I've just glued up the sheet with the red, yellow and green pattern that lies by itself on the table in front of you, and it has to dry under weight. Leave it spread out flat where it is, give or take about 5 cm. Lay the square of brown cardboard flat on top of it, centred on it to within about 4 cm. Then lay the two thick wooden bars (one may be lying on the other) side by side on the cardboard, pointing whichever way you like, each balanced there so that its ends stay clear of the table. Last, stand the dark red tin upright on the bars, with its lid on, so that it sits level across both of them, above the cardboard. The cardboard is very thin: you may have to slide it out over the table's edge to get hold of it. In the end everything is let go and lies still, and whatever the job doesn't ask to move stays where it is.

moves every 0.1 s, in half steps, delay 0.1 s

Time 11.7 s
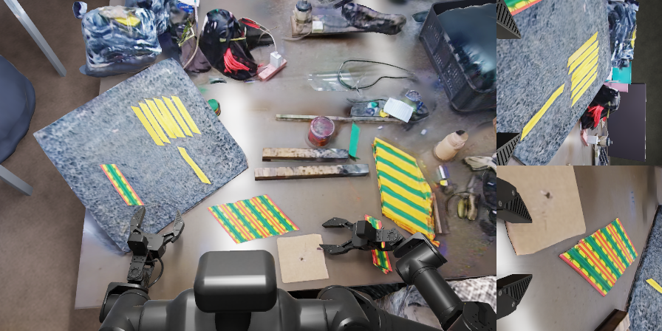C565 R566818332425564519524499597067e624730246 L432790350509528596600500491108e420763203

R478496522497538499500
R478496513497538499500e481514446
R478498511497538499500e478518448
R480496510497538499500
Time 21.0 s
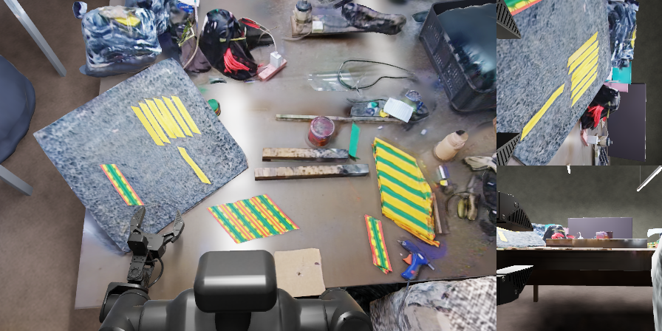C565 R539823277496501600501600499046e575746197 L432790350509528596600500491108e420763203

R500498542e516518518
R497498525501498502460
R498498508501500502460
R498500501500500500465
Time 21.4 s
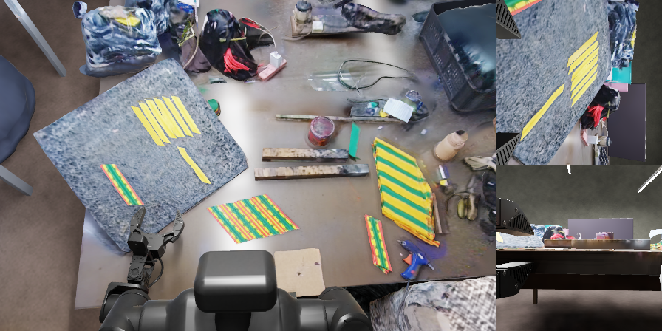C565 R539823284495500600501600500016e577749200 L432790350509528596600500491108e420763203

R498500501500500500484
hold
hold
R498470501500498500500
R500438500497496499500
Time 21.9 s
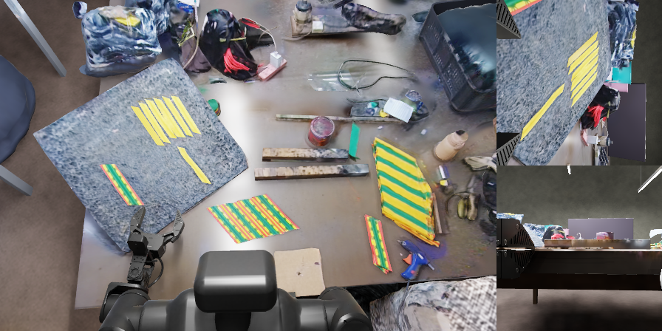C565 R538821284495500600501600500002e580746200 L432790350509528596600500491108e420763203

R495418515492488498499
R489412532486482497499
R479430546486482497499
R467456550487484498499
